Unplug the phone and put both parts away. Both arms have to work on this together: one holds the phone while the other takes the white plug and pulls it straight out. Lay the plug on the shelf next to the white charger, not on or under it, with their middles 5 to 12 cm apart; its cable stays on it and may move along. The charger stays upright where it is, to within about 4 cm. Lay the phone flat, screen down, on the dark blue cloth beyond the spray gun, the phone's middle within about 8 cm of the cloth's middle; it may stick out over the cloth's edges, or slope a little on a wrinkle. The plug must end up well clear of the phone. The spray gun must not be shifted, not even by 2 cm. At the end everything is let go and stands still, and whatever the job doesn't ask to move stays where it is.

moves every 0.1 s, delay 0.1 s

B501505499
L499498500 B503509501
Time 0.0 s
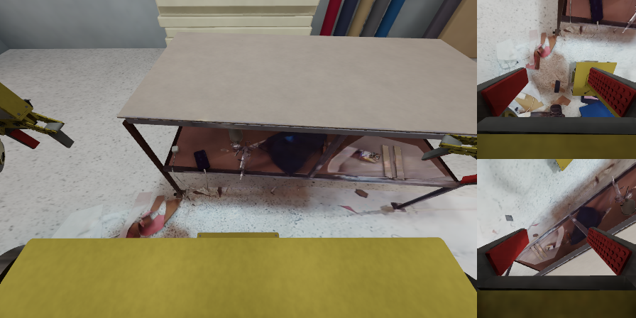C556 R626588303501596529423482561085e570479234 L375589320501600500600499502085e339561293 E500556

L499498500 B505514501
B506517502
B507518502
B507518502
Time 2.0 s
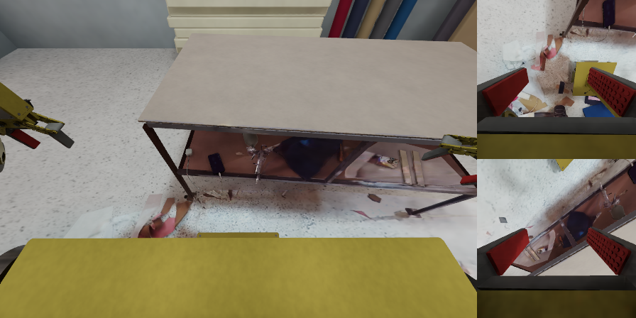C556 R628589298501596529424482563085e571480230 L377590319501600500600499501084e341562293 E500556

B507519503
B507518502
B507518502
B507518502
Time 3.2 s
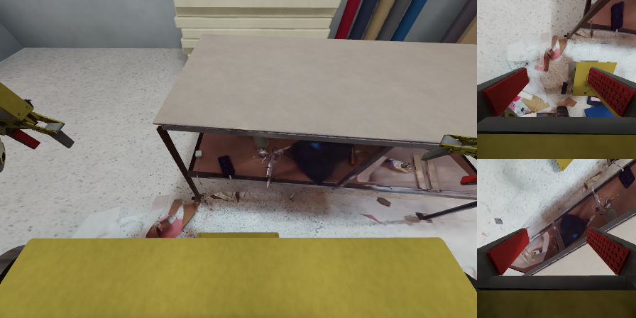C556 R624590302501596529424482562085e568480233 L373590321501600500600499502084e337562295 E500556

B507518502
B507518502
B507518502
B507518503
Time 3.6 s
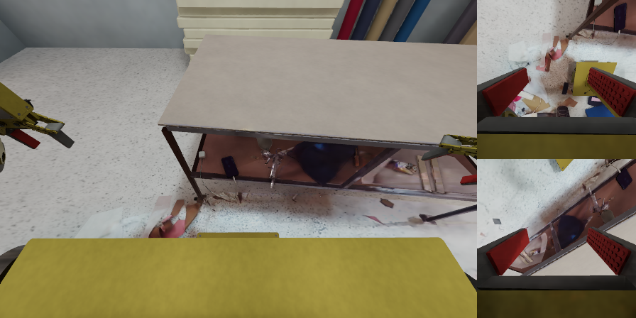C556 R623585300501596529423482562085e567476230 L372586318501600500600499502084e336558291 E500556

B507518503
B507518502
B507518502
B507518502
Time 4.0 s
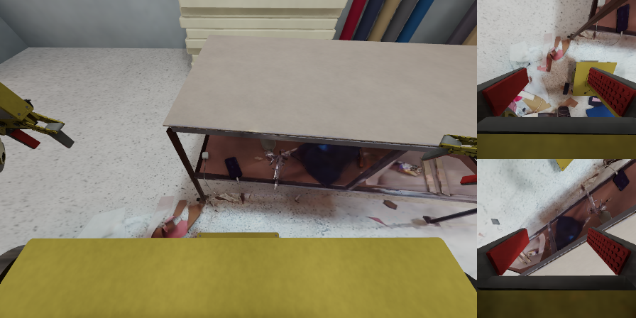C556 R624589302501596529424482562085e568479233 L373589320501600500600499502084e337562294 E500556

B507518502
B507518503
B507518503
B507518502
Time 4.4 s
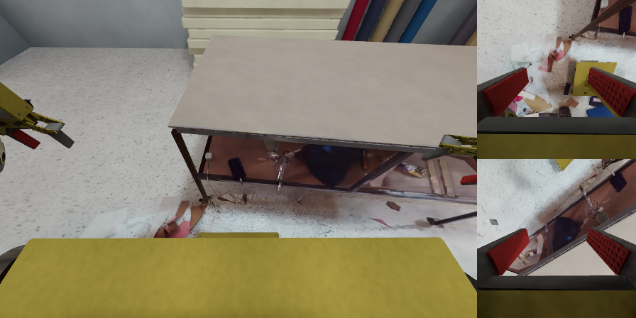C556 R626590301501596529424482562085e569481232 L375591321501600500600499501084e339563294 E500556

B507518502
B506518502
B506518502
B506518503
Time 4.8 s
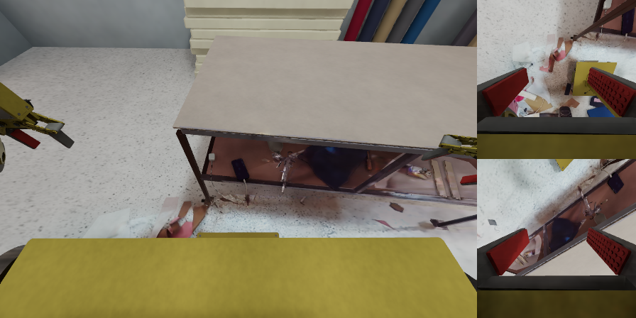C556 R629590301501596529423482562085e573481232 L378591319501600500600499502084e342563293 E500556

B507518503
B507518502
B507518502
B507518502
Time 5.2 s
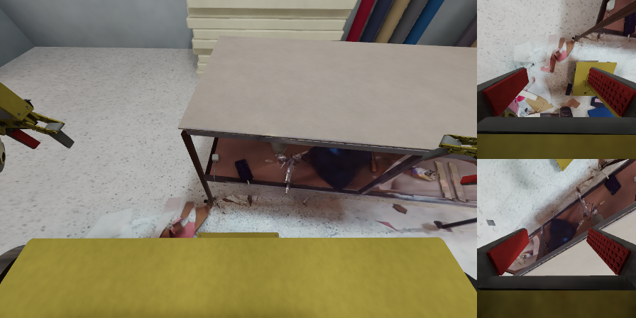C556 R626587303501596529424482562085e569478234 L375588322501600500600499501084e339560296 E500556

B507518502
B507518503
B507518503
B507518502
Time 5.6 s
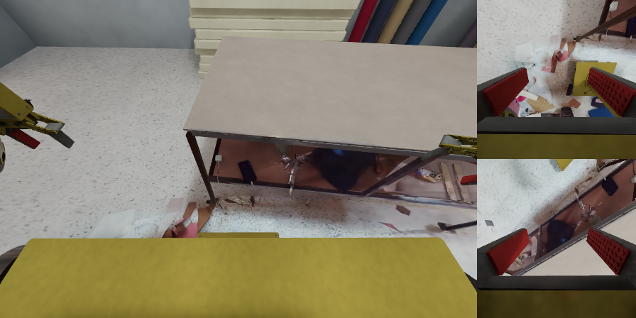C556 R618587302501596529424482562085e562478233 L368588322501600500600499501084e332560296 E500556

B505514502
B504509501
B502505501
hold
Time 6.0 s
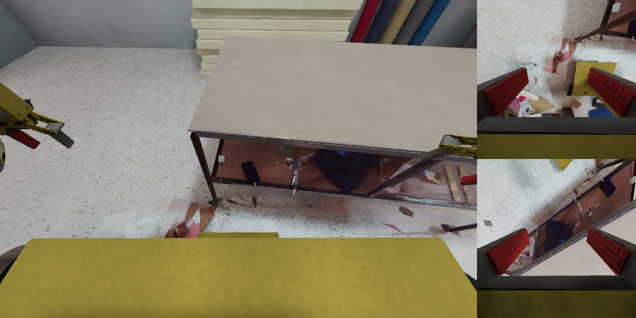C555 R622591304501596529424482562085e566482235 L372592323501600500600499501084e336564297 E500556

hold
hold
R500507500e500507500 L500507500e500507500
R500514500e500514500 L500514500e500514500
R500518500e500518500 L500518500e500518500
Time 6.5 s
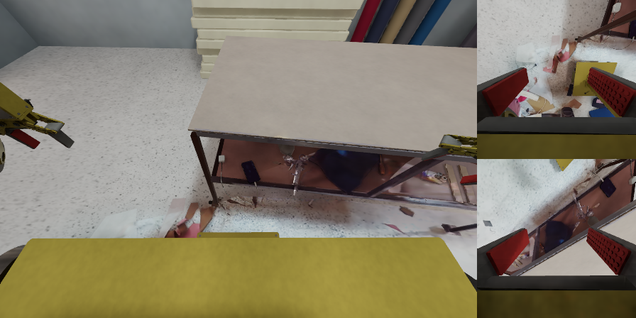C555 R623592304501596529424482562085e566483235 L372593323501600500600499501084e336565297 E500556

R500517500e500518500 L500518500e500518500
R500518500e500518500 L500517500e500517500
R500518500e500517500 L500517500e500517500
R500518500e500517500 L500518500e500518500
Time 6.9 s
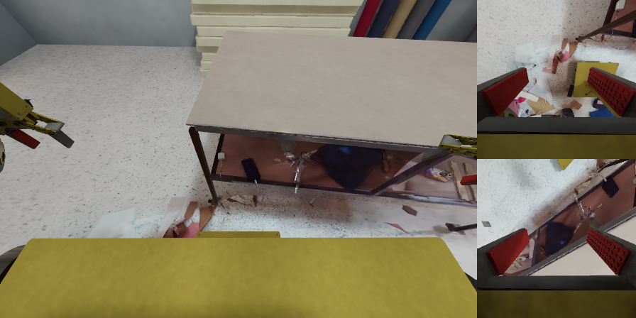C556 R625586304501596529423482562085e569477234 L374587321501600500600499502084e338559295 E500556

R500518500e500518500 L500518500e500518500
R500517500e500518500 L500518500e500518500
R500517500e500518500 L500518500e500518500
R500518500e500518500 L500517500e500517500
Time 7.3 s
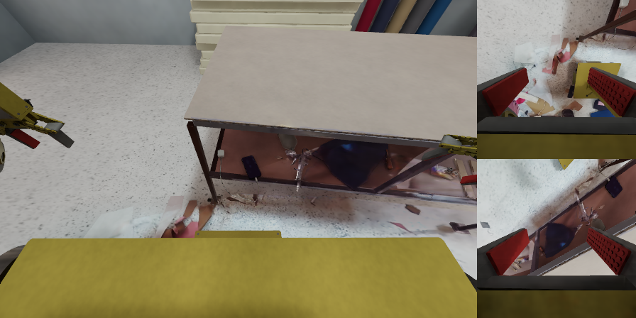C555 R627593303501596529423482561085e572484234 L376594320501600500600499502084e341566293 E500556

R500512500e500512500 L500511500e500511500
R500506500e500505500 L500506501e500506500
R500503500e500503499 L500503500e500503500
R500503500e500504499 L500503500e500503500
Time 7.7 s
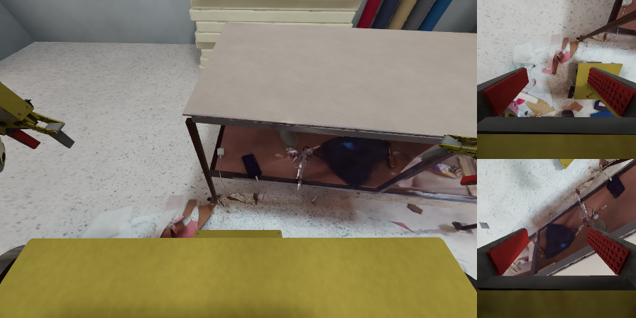C555 R624587301501596529423482562085e568478232 L373588319501600500600499502084e337560292 E500556

R500503500e499505499 L500503500e500503500
R499503500e499507498 L500503500e500503500
R500503500e499505499 L500503500e500503500
R500502500e500504499 L500503500e500503500
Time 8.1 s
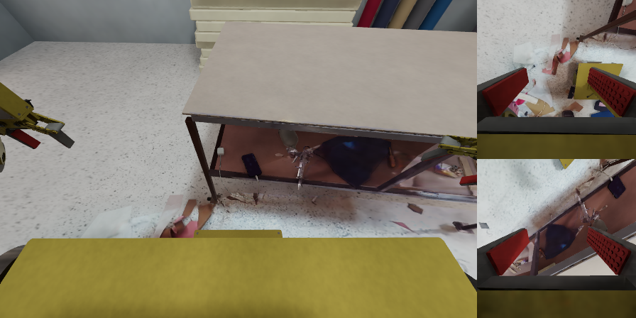C556 R624587301501596529423482562085e568478232 L373588319501600501600499502084e337560292 E500556

R500503500e500505499 L500503500e500503500
R500503499e500506499 L500503500e500503500
R500504500e500504500 L500503500e500503500
R500503500e500503500 L500503500e500503500
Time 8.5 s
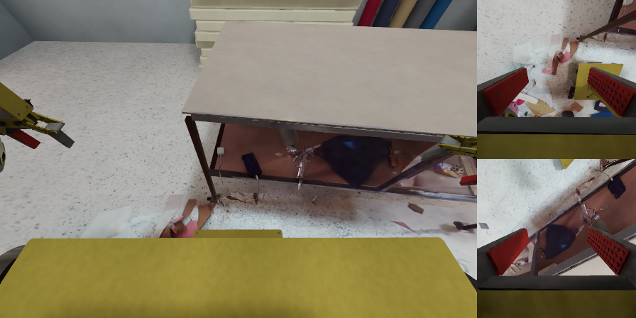C556 R624587301501596529423482562085e568477232 L373587319501600501600499502084e337560292 E500556

R500503500e500504500 L500503500e500503500
R500503500e500505499 L500503500e500503500
R500503500e500506498 L500503500e500503500
R500503500e500505499 L500503500e500503500
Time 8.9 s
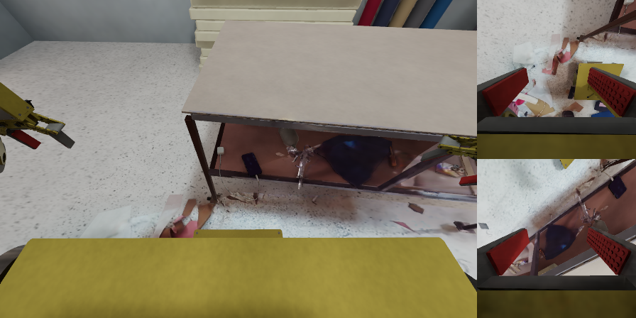C556 R624591301501596529423482561085e568481232 L373591319501600501600499502084e338563292 E500556

R500502500e500504500 L500502500e500502500
R500503500e500505500 L500502500e500503500
R500503500e500506499 L500503500e500503500
R500503500e500504499 L500504500e500504500
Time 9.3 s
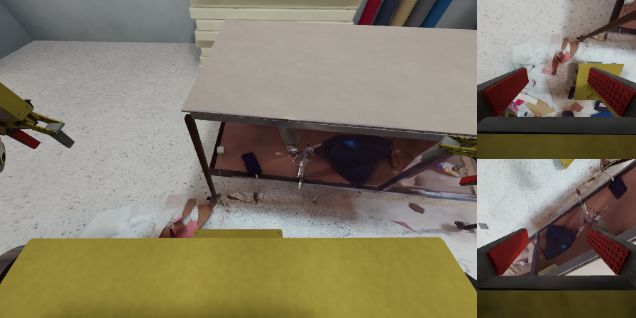C556 R624591301501596529423482561085e568481232 L373591319501600501600499502084e338563292 E500556

Re500502500 Le500502500
Re500502500 Le500500500
Re500502499 Le500500500
Re500502499 Le500500500
Re500502500 Le500500500
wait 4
R495511501498501503500 L503509508500500500460
R490522502495503505500 L506517515501500501460
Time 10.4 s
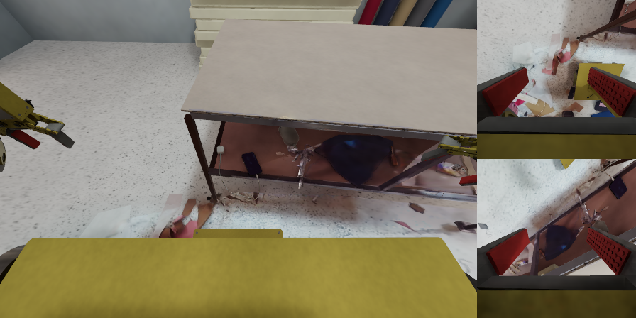C556 R624591302500596528423482562085e569481234 L373592319501600501600499502080e338564292 E500556

R484534502492505508500 L509527522501500502460e499509499
R479541502490505511500 L511534528501500502478e498510498
R473548500489507513500e531499548 L509541531502500503500
R471551499488509513500 L511545533503501503500
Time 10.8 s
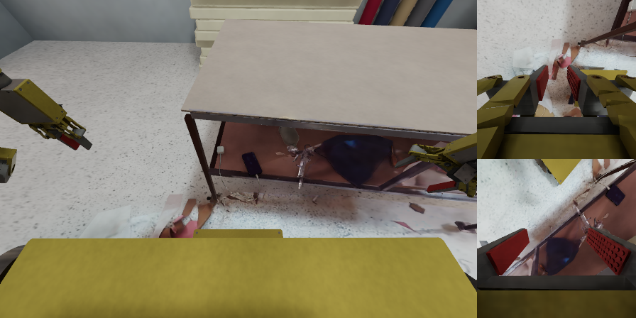C556 R616606303489598517431480569085e576480249 L377603330498600504600502502030e339569293 E500556

R467549498488511513500 L512548532503503503500
R465549496488512512500 L511550531504503503500
R463545496489512512500 L512551528505504503500
R461543496489513511500 L513551526506505504500
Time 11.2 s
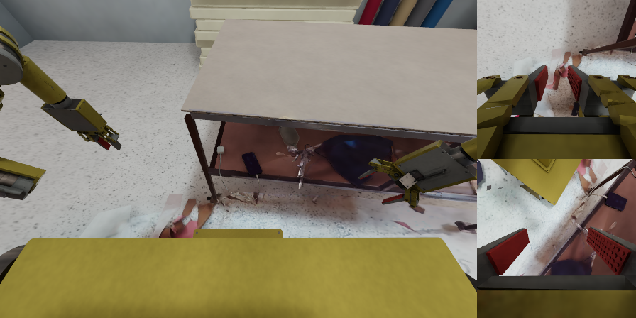C556 R602627302472596504448481583085e587485271 L382624345494599511600506499032e343581294 E500556

R458539499490515510500 L514553524506505503500
R455536501491515509500 L515554523506506502500
R451531506492516509500 L518555519507506502500
R448527509492517508500 L520555515508506501500
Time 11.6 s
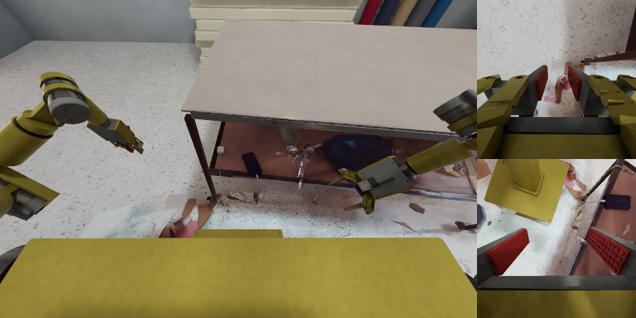C556 R583643303458591499471487595085e591494287 L389646357492597522599510491032e346593290 E500556

R447521513493517506500 L521554512509506500500
R446517515494517505500 L524555507509506499500
R444513518495517504500 L528556501509506498500
R445509519495517503500 L530555495509506497500
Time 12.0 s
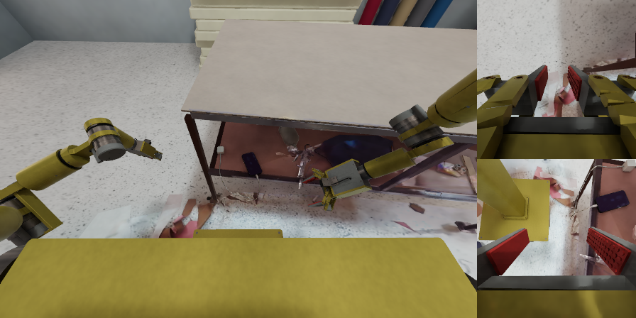C556 R560651310450587504500496600085e586502294 L399668363495593538598512484032e347606281 E500556

R445506521496517502500 L531552490510505495500
R445506521497517502500 L532551484510503494500
R449506522497518501500e487503499 L534548478511501494500e515542445
R451507522497519500500e491503501 L537545472512501494500e522543437
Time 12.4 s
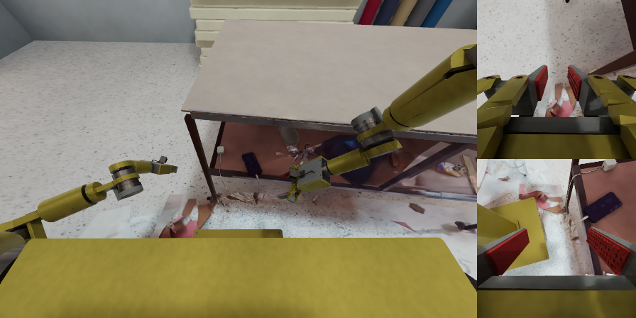C556 R537655319451586513527502596085e574504294 L414688360505584554598507480032e350620264 E500556

R458508524498519501500 L541538469512499494500
R467512525499519500500 L545532468512497494500
R475515526500520500500e486515506 L550519475513497496500
R482518527500520500500e483518505 L557507482514497497500
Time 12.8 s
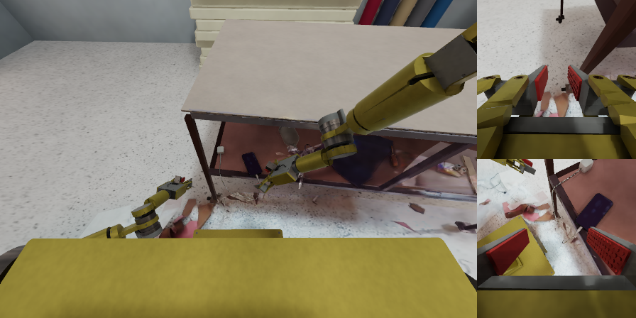C556 R521659331456586525555503583085e567508294 L432701349510571570599503484032e363636240 E500556

R489520527500521500500 L558492492514498497500e559519462
R495520529502520500500 L557482499514499497500e556513473
R501522526503519500500 L553477501513500497500
R505523525503519500500e497526514 L552470505513501498500
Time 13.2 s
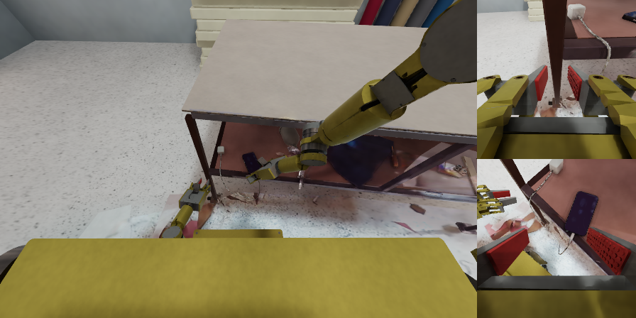C556 R517667343467586540578502562085e556517294 L456696347511553584599501487032e386643227 E500556

R508521521502518501500 L544472504511501498500
R509518517502516501500 L539472504511502498500e528501496
R508514513502513501500 L530478503508501497500e523500494
R506512508501510501500 L523482502506500498500
